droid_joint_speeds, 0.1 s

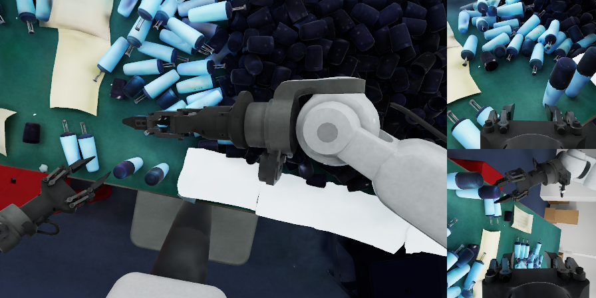R joints 29 44 -90 107 -32 30 10, 338 107 257, -16 90 -41, -16 38 91, 53. L joints 122 17 -4 -129 -56 -30 -30, 198 234 75, 56 -44 -70, -52 -85 11, 53. Camera 370 -25 721, -11 -3 -99, 20 -98 1

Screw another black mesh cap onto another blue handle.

[0.00, 0.00, 0.00, 0.00, 0.00, 0.00, 0.00, 0.40, -0.71, 0.96, -0.23, 0.11, -2.09, 1.18, 1.53, 0.40]
